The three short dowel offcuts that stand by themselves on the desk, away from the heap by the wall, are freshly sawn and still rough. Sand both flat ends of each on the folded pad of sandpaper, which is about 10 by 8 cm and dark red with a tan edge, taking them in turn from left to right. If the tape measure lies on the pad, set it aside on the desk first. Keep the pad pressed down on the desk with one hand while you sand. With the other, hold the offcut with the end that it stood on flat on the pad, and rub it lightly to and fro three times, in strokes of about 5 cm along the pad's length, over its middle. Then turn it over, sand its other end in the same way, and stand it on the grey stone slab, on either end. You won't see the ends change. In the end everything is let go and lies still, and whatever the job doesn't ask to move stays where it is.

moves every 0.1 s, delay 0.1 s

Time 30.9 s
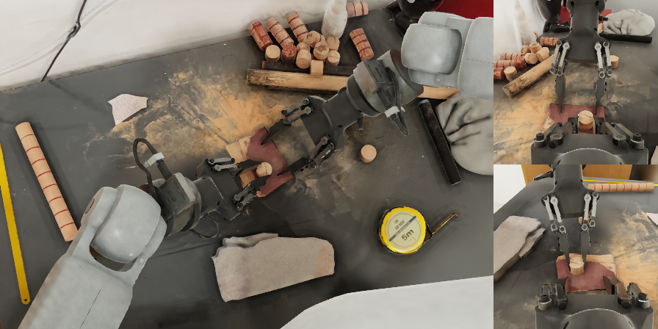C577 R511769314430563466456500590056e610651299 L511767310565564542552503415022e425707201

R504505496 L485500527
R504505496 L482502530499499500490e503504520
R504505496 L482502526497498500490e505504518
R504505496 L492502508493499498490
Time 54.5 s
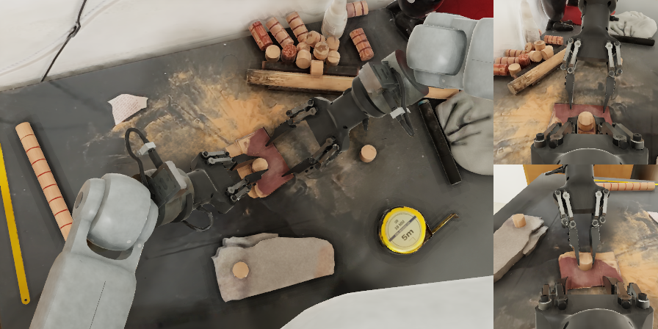C577 R513769314430563466456500590056e611650299 L509766311566564540553498415024e436711199

R502505498 L501501499507501504490
R502505498 L492501515504501503490
R502505498 L485500526e491502522
R502505498 L482501529499499500490
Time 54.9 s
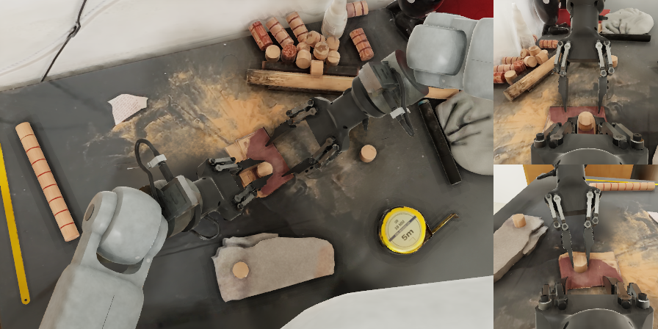C577 R513769314430563466456500590056e611651299 L510766312565564542551505414024e436710197

R502505498 L484502522497499499490
R502505498e503505496 L494502506494500497490
R502505498e503506496 L499502496492499496490
R502505498 L507502482493499497490
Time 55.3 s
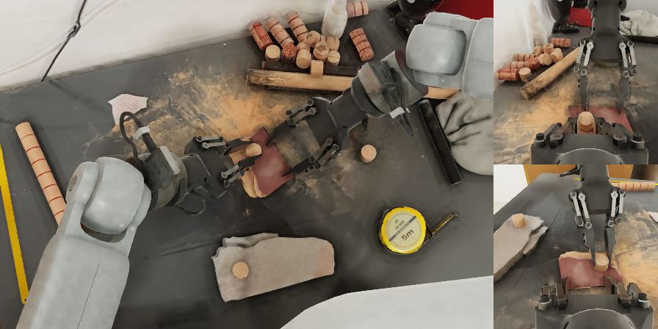C577 R513769314430563466456500590056e611651299 L506766318567564539551499414024e434711204

R502505498 L514502472496500499490
R502505498 L516502470501501501490
R502505498 L515502472504501502490
R502505498 L507501487506501503490
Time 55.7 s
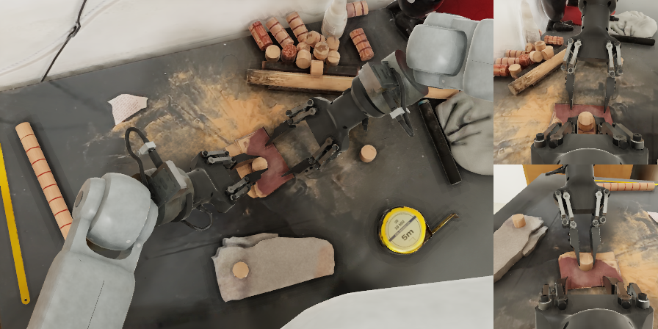C577 R513769314430563466456500590056e611652298 L509766311566564540553499415024e435711199

R502505498 L501501500506501504490
R502505498 L493501515504501503490
R502505498 L486500526
R502505498 L482502528499499500490
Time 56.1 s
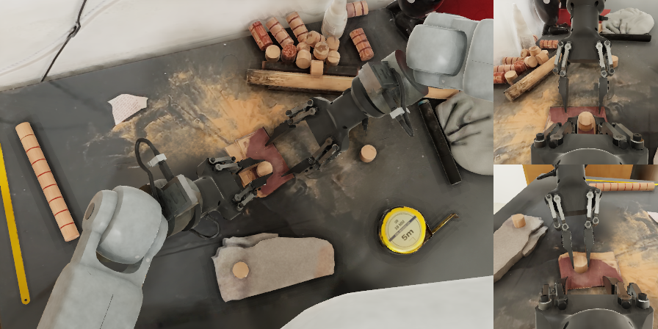C577 R513769314430563466456500590056e611652298 L510766312565564542551506414024e435710197

R502505498 L482502524497499499490
R502505498 L492502507494499497490
R502505498 L498502496491499496490
R502505498 L508502481493499497490
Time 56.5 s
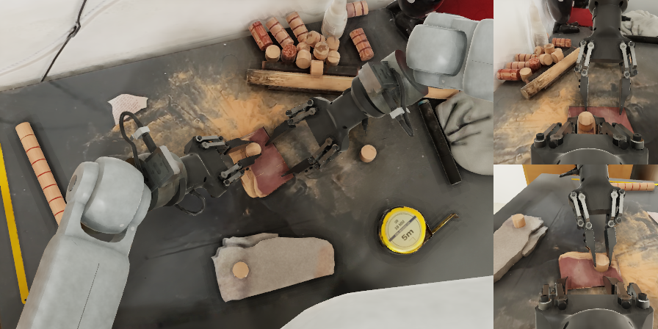C577 R513769314430563466456500590056e611652298 L506766318566564539551499414024e434711204

R502505498 L514502472497500499490
R502505498 L516502469501501501490
R502505498 L514502473503501502490
R502505498e503505497 L507501487506501503490
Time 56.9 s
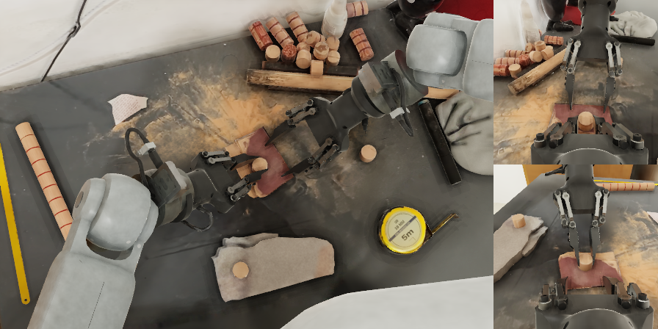C577 R513769314430563466456500590056e611652298 L509766311566564540553499415024e435711199

R502505498e503505496 L501501500507501504490
R502505498 L493501515504501503490
R503505498 L486501526
R503505498 L482502528499499500490
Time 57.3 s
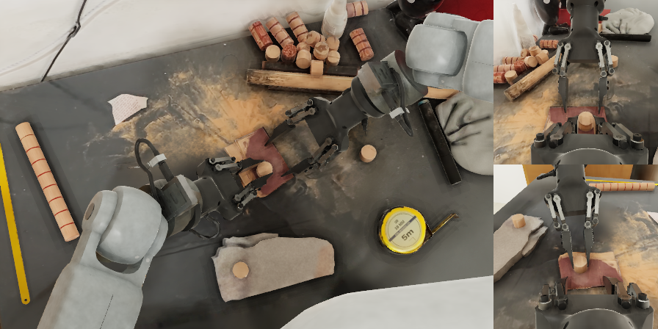C577 R513769314430563466456500590056e612653297 L510766312565564542551505414024e435710197

R503505498 L483502523497499499490
R502501499 L489500513496499499490
R501498499 L491497508497499499490
R501492499 L495492503
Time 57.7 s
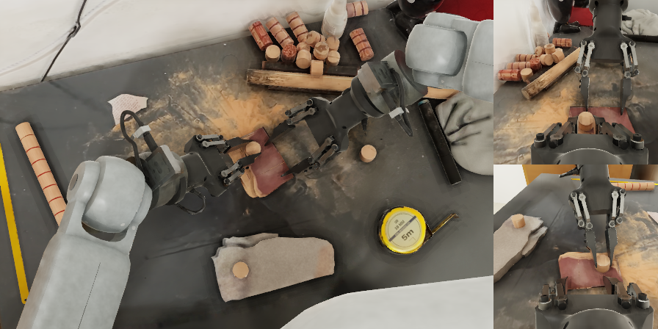C577 R513769314431564466456500590056e612652297 L506766319566564540551501414024e434711204

R501486499 L497487502
R501464500493505503514 L500466503507501495490
R502445499486510506514 L502446503513502490490
R504434502483513508510 L500434501517502486490
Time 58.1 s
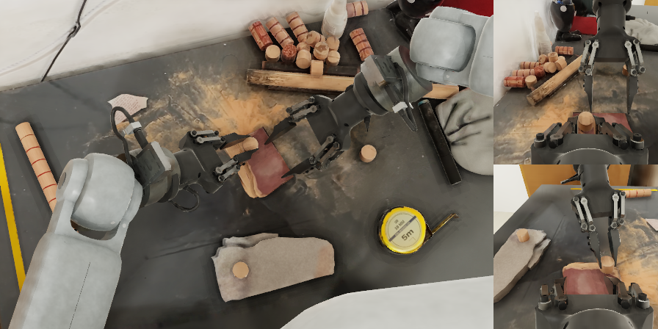C577 R513760312428560465460507592063e616649296 L505758319569559542551502414024e433711203

R505431501481514509500 L501427500519503484490
R505431501480515510500 L500427498519503484490
R506432500480515511500 L500427498520503484490
R506432499480514512500 L501428496520504483490
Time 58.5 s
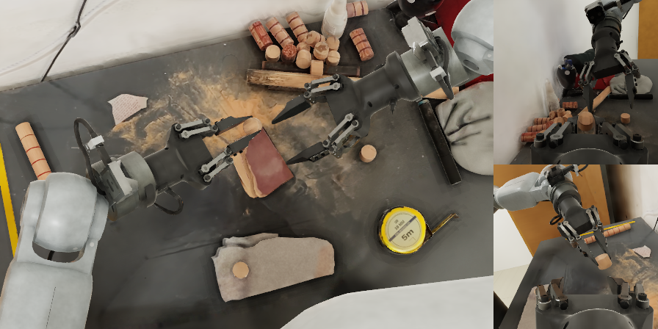C577 R513733312415540466477530593069e627643288 L506731319581531550549514414024e432709195

R507432498480513512500 L501429496520504483490
R507432498480513512500 L502429495519503483490
R508432497480513513500 L502429494519503484490
R509432496480512514500 L502428493520504484490
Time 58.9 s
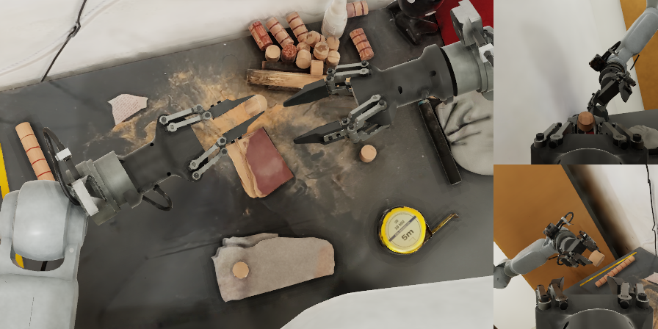C577 R515706311405516475487554583069e637639276 L507704317587497550549525417024e434708192

R509432496480511514500 L502428493520504483490e503504510
R509431496480510514500 L503428492520503483490e503505514
R509430495480509515500 L504429490520504483490
R508430495480509515500 L504427488520504483490
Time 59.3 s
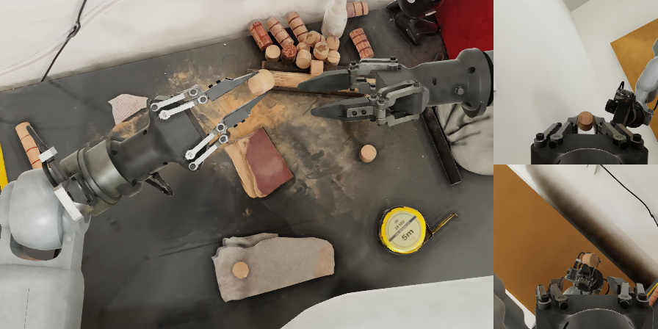C577 R518679310401492489486575565069e645635262 L507676314584464540552536423024e437710196

R507430495479508514500 L505428488520504483490
R503431495480507514500 L505433486518504484490
R498432496481506513500 L505436487517504485490e510506530
R492454496489503508500 L503455490512503490490e502503523
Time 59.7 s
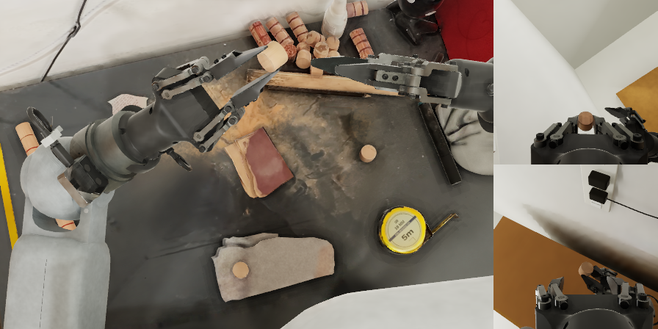C577 R519653310404472506477588541069e650632249 L509649309574437523557543430024e443713204

R489473497497501504500 L502472493508502494490
R492490500 L500487495504501497490
R496494498 L500493497
R499497499 L500496498
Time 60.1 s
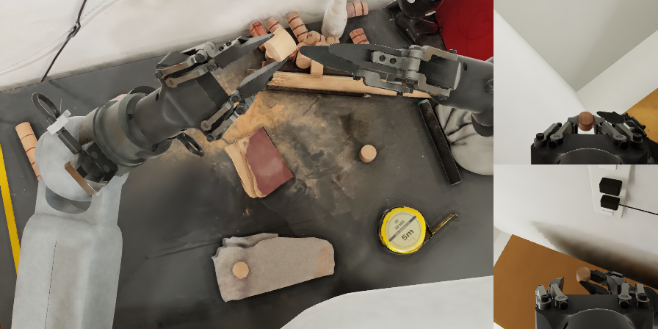C577 R516644309406468510473590535069e651631245 L510640308570430515559545432024e444714210

R500497499 L500497498
R500498500 L500497498
R500498500 L500497498
R500498500 L500498499
L500498499
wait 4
R493497500500500500479
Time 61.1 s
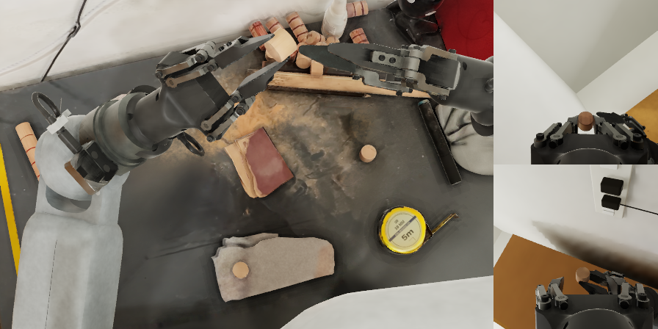C577 R516643309406468510473590535069e651631246 L510639307570430514559545433024e444714210

R486494501500500500479
R483493500500499500484
R483493500
R486495500
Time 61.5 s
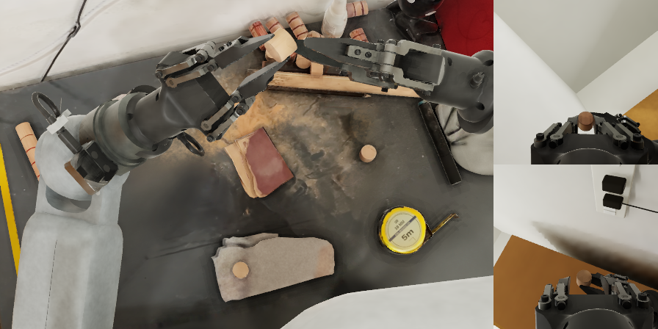C577 R511641310406468510473590535049e650631248 L510639307570430514559545433024e444714210

R490496499
R494499500500500500462
R497500500500500500462
R498500500500500500472
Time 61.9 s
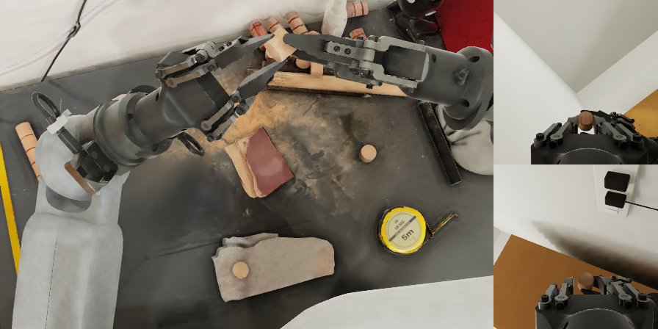C577 R508640310406467510473590535031e649632251 L510639307570430514559545433024e444714210

R499500500500500500488
R499500500500500500488
R500500499500500500488
R500501499 L499501500500499500521
R500501500 L499501500500499500521
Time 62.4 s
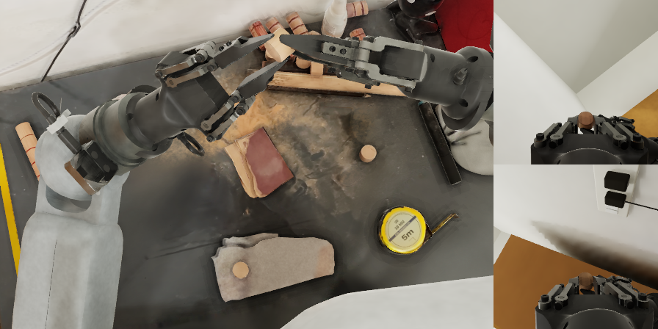C577 R508639310406467510473589535023e649632251 L510639307570430514559545433025e444714210

R500501500 L497503500500500500517
L495505500500500500505e490498498
L488513499e487497493
L483519498
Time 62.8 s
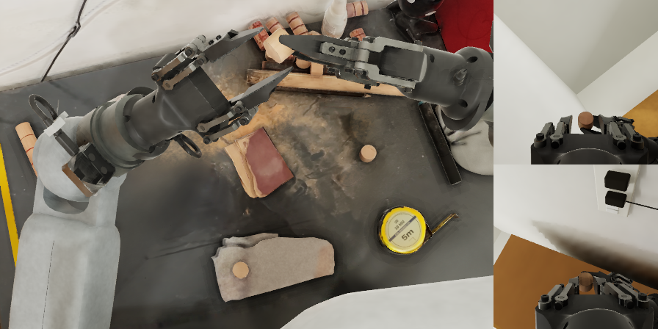C577 R508639309406467510473589535023e649632252 L508640306569429514559545433043e442714209

R500507501502499499490 L484530500496499504513
R501513502504499497490 L487537502493498507513
R502535506509497493490 L491552504488496512509e496495470
R503552508515495490490 L495564506483495516500e499493465
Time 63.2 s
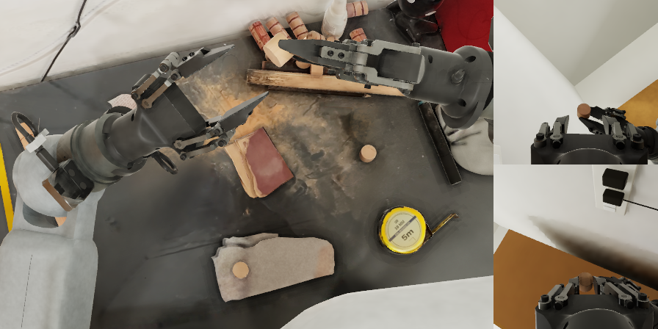C577 R508644309405470506475588540023e648632254 L503652306574436519557545431054e436712203

R503566512517493488490 L495566506482495516500
R502568511518492487490 L496563504483496516500
R500570511519492486490 L497563504482495516500
R499568509520492486490 L498562504482495516500e496492478
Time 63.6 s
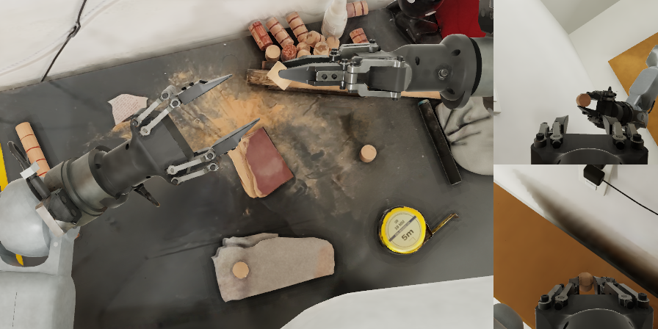C577 R509669313401487491484578560023e644635265 L502678309584461538552539424055e434708191

R498567508519492487490 L498561503482496516500
R497566507519491487490 L498560503483496515500
R496566506519491487490 L498560502483496516500
R495564505519491487490 L499560502482496516500
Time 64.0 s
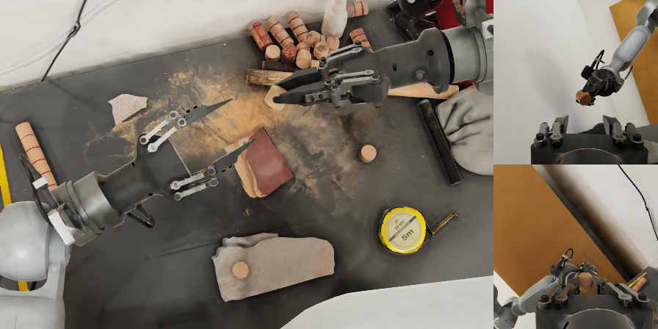C577 R509696315403510479488560579023e637638277 L501704310587492549549529418055e432706185

R494566504519491487490 L500558501482496515500
R494565504520491488490 L501558500482496515500
R493565503520491488490 L501558500482497515500
R492565502519491487490 L501557501482497515500
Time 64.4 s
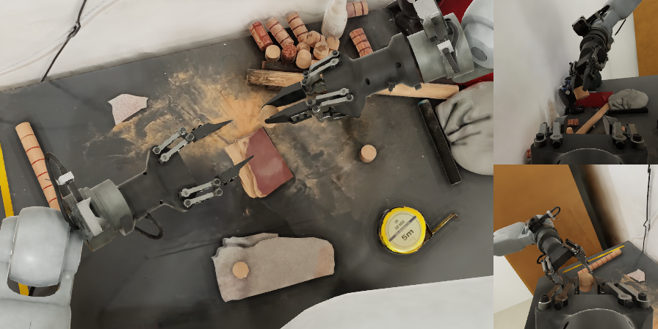C577 R508723317410534473486536592023e629641286 L501728311582525552549517415055e431705185

R491565500519490488490 L500559502482497515500
R490565500520490488490 L501561500482497515500
R491562499517492490490 L501556501485498513500
R490555497514493492490 L502550500487498510500
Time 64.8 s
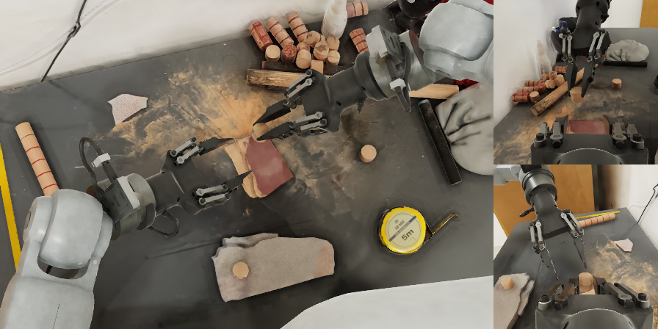C577 R505749319420556476478511597023e620645294 L501752312571554545551506414055e430707192

R494544497509495494490 L500539500491498507500
R495533496505497496490 L500530500495499504500
R498521499502499498490 L499519500
R499513499 L499512499
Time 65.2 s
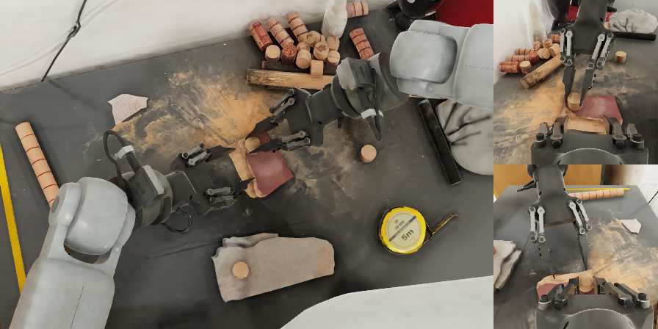C577 R503765318426564479473500596023e613650298 L501766312566564540552500415055e432709197

R501508500 L499509499
R502508499 L498510498
R502505499 L498508498
R502504499 L498506498
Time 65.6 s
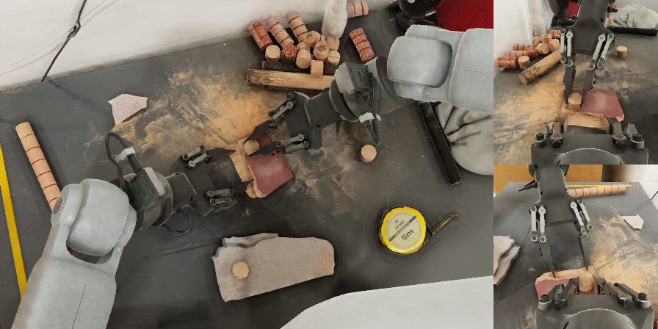C577 R503767318426564479472500596023e612651298 L501768312566564540552501414055e432709197

R502504499 L498505498
R502504499 L498505498
R502504499 L498505498
R502503499 L498505498
R502503499 L499505498
R502503499 L499504498
R502503499 L498504498
R502503499 L498504498
R502503499 L499504498
R502503499 L499504498
R502503499 L498504498
R504502494498500498490 L498504498
R506501490495500496490 L499504498
R512501479495499497490 L499504498
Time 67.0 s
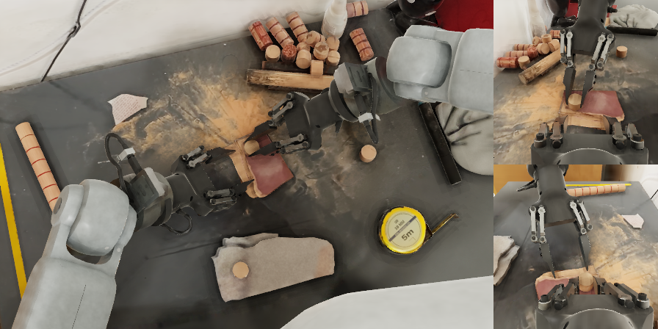C577 R503767318427564478473502596023e612651298 L501768312566564540552501414055e432709197

R517502470497499498490 L498504498
R517502473501500500490 L498504498
R515502478504500502490 L498504498
R507501492506500503490 L498504498
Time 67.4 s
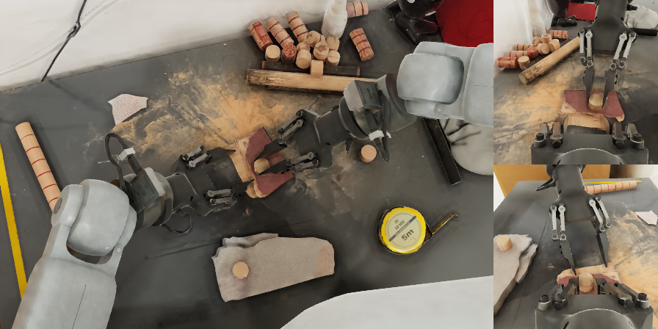C577 R507767310427565478472502596023e616650295 L501768312566564540552501414055e432709197

R500500504507500504490 L498504498
R492500518504500502490 L498504498
R487500528 L498504498
R486501531500501499490 L499504498
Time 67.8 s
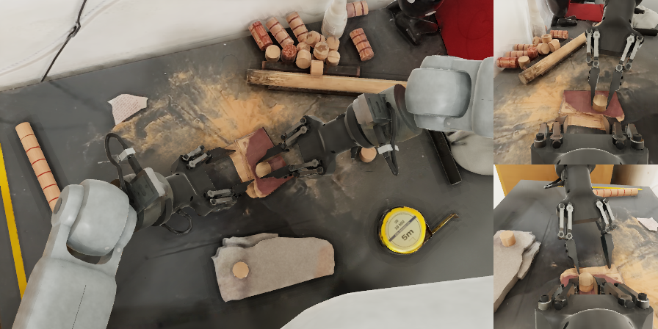C577 R506767311425563480471496596023e617650294 L501768312566564540552501414055e432709197

R489502525498501498490 L499504498
R498503509495501496490 L498504498
R505503499493501494490 L498504498
R513502485494500496490 L499504498
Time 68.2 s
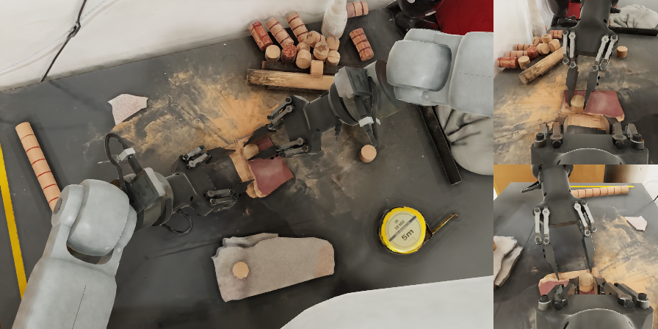C577 R502767317426564478472502596023e612651298 L501768312566564540552501414055e432709197

R518502475497500498490 L499504498
R518502473501500500490 L498504498
R515502478504500501490 L498504498
R507501492506500503490 L499504498
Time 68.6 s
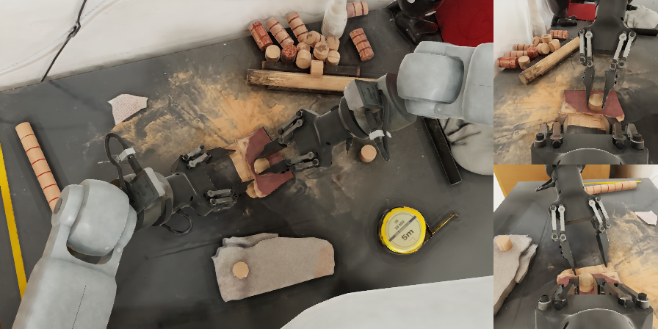C577 R507767310427565478472502596023e616650295 L501768312566564540552501414055e432709197

R500500504507500504490 L499504498
R492500518505500503490 L498504498
R487500528 L498504498
R487501529499501499490 L499504498
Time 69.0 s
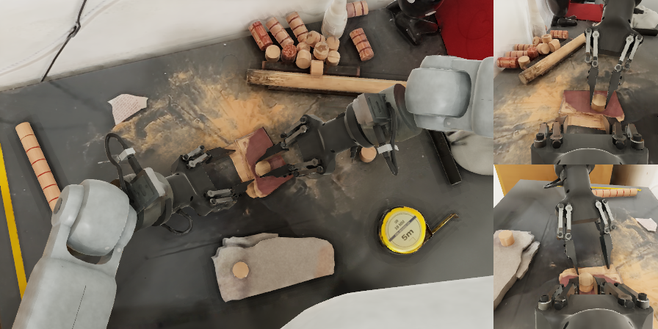C577 R506767311424562481471495596023e617650294 L501768312566564540552501414055e432709197

R489502524497501497490 L499504498
R497503509495500496490 L498504498
R504503499493501494490 L498504498
R513502486494501495490 L499504498
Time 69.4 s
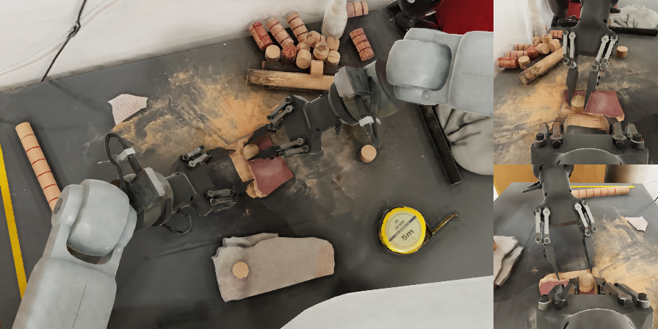C577 R502767317426564477472502596023e612651298 L501768312566564541552501414055e432709197

R518502475497500497490 L499504498
R518502473501500500490 L498504498
R516502478504500502490 L498504498
R507501492506500504490 L499504498
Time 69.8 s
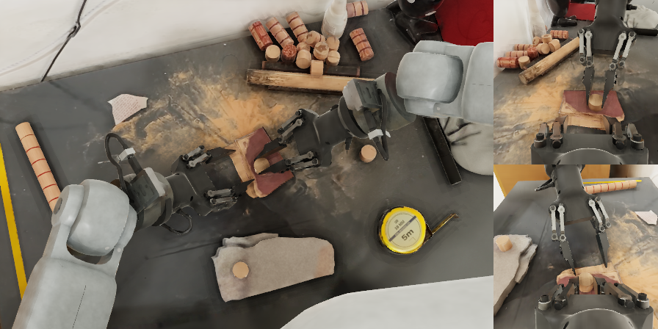C577 R507767310427565477472502596023e616650296 L501768312566564541552501414055e432709197

R499500504507500504490 L499504498
R491500518505500502490 L498504498
R487500528 L498504498
R487501530500501499490 L499504498
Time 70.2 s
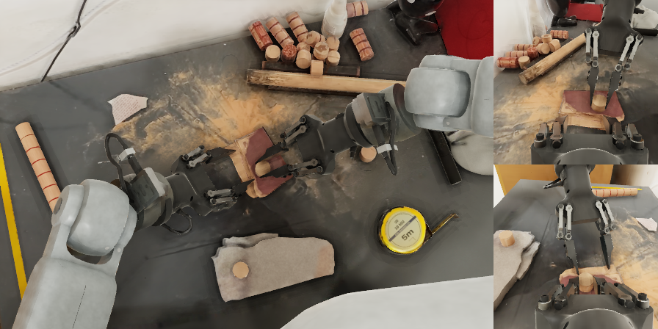C577 R506767311425563481471495596023e617650294 L501768312566564541552501415055e432709197

R490502525498501498490 L499504498
R495500515497501497490 L499502499
R498498510497501497490 L500500499
R500498507
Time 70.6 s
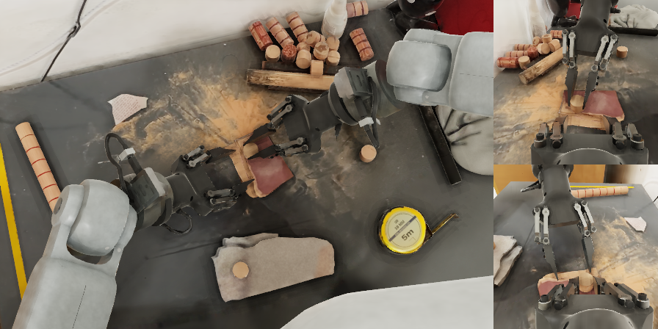C577 R502767317426564478472500596023e612651298 L501768312566564541552501415055e432709197

R501498505
R500498503
R500498503
R500498502
R500498502
R500498502
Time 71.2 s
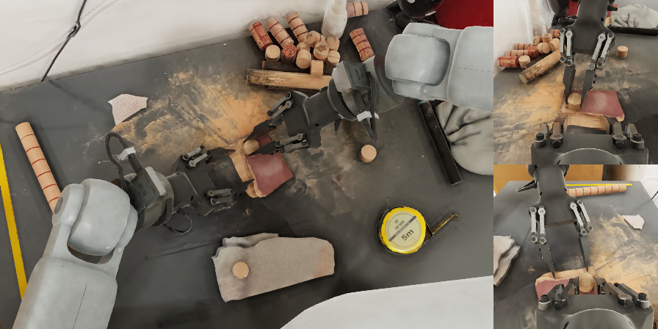C577 R502767318427565478472501596023e611651298 L501768312565564540552501415055e432709197

hold
hold
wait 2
R500494499
R500487498
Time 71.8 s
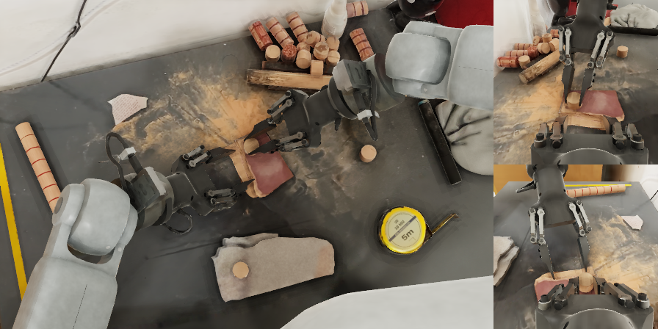C577 R503766319427565478472501596023e612650298 L501768312565564540552501415055e432709197

R505479477500502501490
R509474457500505502490
R513481435499507502490
R513488426499508501490
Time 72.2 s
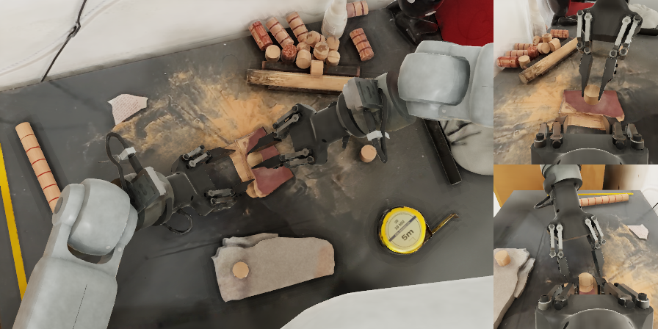C577 R504759309425564483477499597023e621646293 L501768312565564540552501415055e432709197

R508494422499507500490
R504497422498506500490
R501503437498505500490
R500510451498504499490
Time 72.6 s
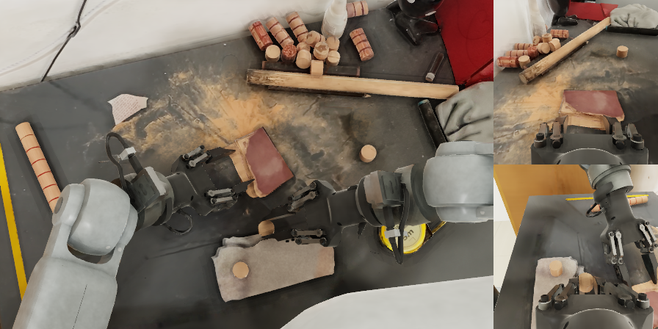C577 R507757282424564490487499599023e632645281 L501768312565564540552501415055e432709197

R500512472
R499510484
R499506496
R500503498
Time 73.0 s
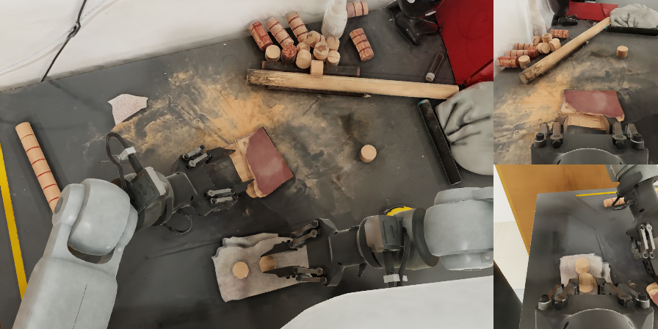C577 R508760272424565492489500599023e633648279 L501768312565564540552501415055e432709197

hold
hold
R500503499
R500505499
R500506499
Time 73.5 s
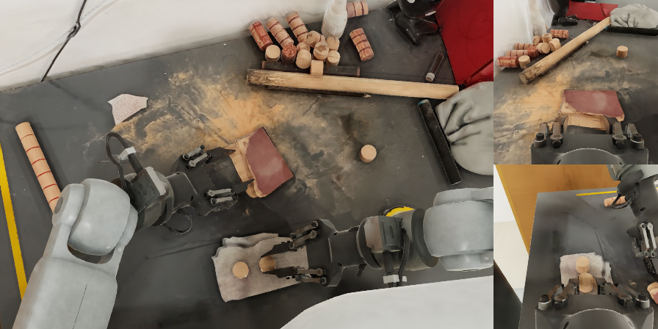C577 R508761272424564492489500599023e633648279 L501768312565564540552501415055e432709197

R499506498
R499504498
R500503498
R500502499500500500517
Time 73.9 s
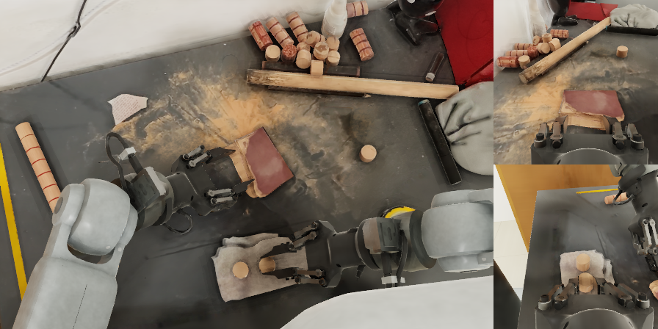C577 R508763272424565492489500599023e632649280 L501768312565564540552501415055e432709197

R500502499500500500517
R500501499500500500514
R500501499500500500505
hold
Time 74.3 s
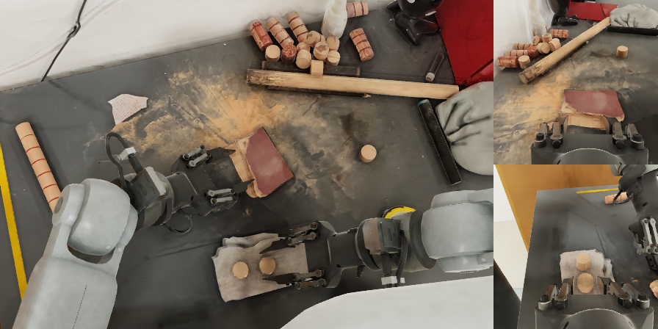C577 R508763272424564492489500599039e632649280 L501768312565564540552501415055e432709197

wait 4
R501498501
R503495501
R509489505500500500508
R515485508500500500508
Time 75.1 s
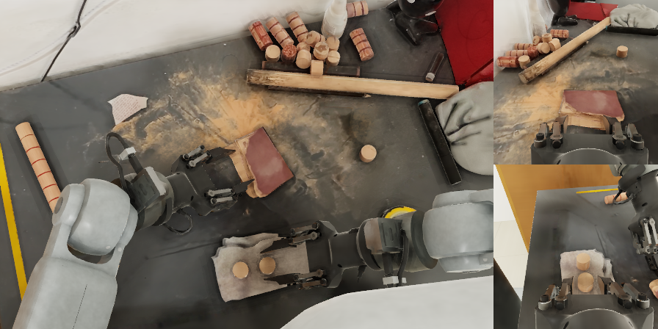C577 R508762272424564491489500599041e633648279 L501768312565564540552501415055e432709197

R527486522501502501506
R536490532
R548497545501503500500
R552499551501504500500
